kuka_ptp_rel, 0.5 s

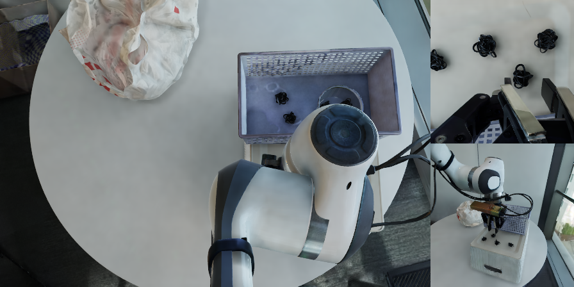R joints -14 6 1 -127 1 133 -5, 530 -114 201, 0 2 -100, 15 99 2, 40. Camera 447 -10 933, 19 6 -98, -2 -100 -7

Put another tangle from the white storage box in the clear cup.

PTP_REL {A1 0.06, A2 0.72, A3 -0.12, A4 -1.13, A5 -0.02, A6 1.91, A7 -0.32}
